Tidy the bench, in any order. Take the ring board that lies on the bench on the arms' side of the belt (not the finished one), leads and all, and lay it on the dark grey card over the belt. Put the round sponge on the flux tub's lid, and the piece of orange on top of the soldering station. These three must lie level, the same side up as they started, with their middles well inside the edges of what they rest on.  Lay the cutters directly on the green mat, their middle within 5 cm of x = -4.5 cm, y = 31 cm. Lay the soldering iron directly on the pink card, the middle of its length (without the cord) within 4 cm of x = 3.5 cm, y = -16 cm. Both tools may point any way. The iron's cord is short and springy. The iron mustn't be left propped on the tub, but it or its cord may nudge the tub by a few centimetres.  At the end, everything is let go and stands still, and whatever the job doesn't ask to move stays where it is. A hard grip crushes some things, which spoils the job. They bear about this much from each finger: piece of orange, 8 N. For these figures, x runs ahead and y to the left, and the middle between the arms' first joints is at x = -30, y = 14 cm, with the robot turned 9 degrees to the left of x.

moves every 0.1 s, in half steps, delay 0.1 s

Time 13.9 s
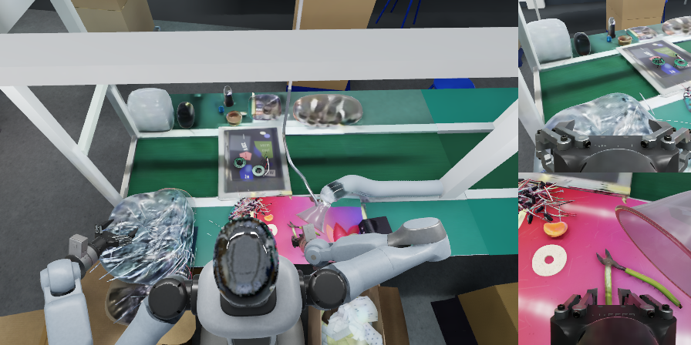C560 R546839363487587548597501525028e628719319 L379777356527559576594500466103e391744215

R501522514
R500514506
R500508506
R498504504500500500472
R500502502500500500472
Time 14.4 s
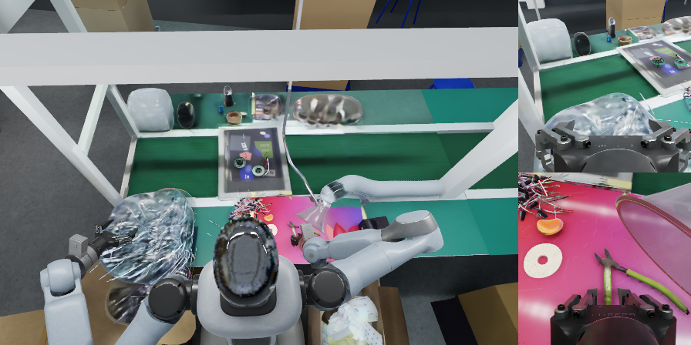C560 R545842365487587548597501525018e626720325 L379777356527559576594500466103e391744215

R502502502500500498482
R500502500500500500491
R500502500500500500491
R500502500500500500491
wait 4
R491480488
R483460477
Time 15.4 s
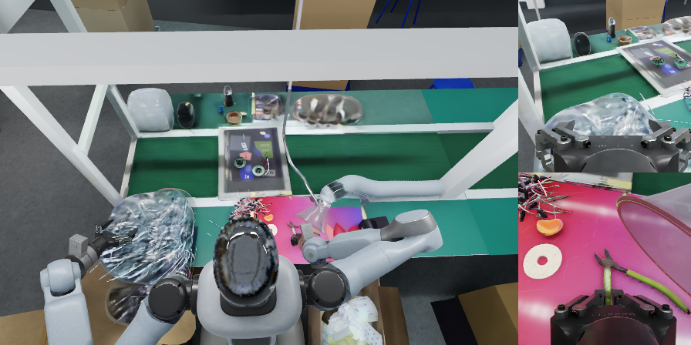C560 R546841364488587548597500524010e625720325 L379777356527559576594500466103e391744215

R454454472500484500491
R436464471498470502491
R419474476500454502491
R411480479500444500491
R407486481500442500491
